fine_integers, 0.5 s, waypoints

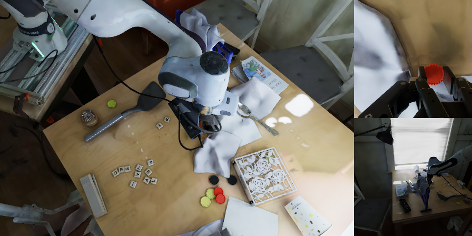R 710 -179 36, 2 -2 -100, -74 68 -3, 30. Camera 727 -548 820, -13 43 -89, 96 29 0
71029,-17873,3562,-12583,28628,-382,3043

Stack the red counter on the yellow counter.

69502,-17403,8757,-12851,28686,22,32
